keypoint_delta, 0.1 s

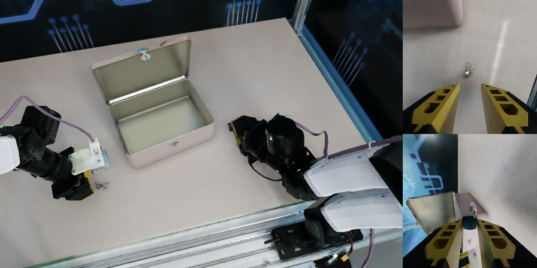R 87 622 424, -52 37 77, 24 93 -29, 23. L -277 656 284, 29 95 10, 40 -2 -91, 36. Camera 702, 0 84 54, 100 0 0

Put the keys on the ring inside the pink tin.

R500500500506522493495479506 L500495496505498497507497508
